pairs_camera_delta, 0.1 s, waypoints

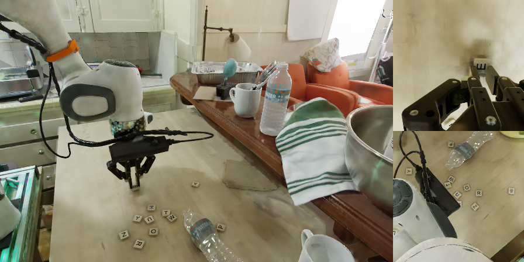R -183 152 687, -3 89 46, -90 18 -41, 17. Camera 474, 3 -89 -46

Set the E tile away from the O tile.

position x=+1 y=+3 z=+2 rotation rx=+0.3 ry=+0.6 rz=+0.0 grip=+24
